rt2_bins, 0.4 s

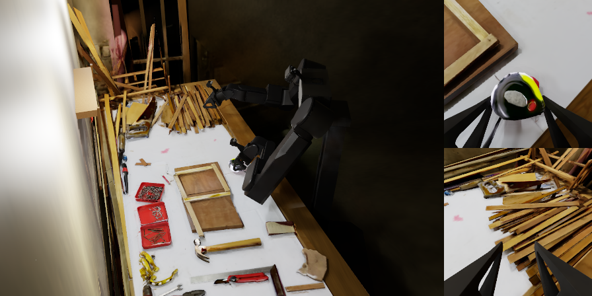R 528 -419 146, 81 -7 -58, -8 -100 0, 53. L 303 -31 40, 51 -17 -84, -29 -96 2, 78. Camera 153 1562 1228, 12 -82 -56, -99 -14 0

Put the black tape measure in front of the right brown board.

0 128 128 128 128 128 128 120 129 128 124 128 127 130 128
